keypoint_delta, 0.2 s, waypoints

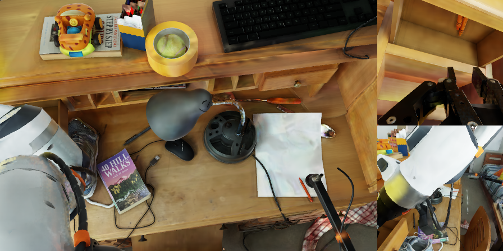R -442 829 341, -30 71 64, -87 8 -50, 30. Camera 1115, 0 93 36, 100 0 0

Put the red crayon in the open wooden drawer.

R580476454531505501518510506
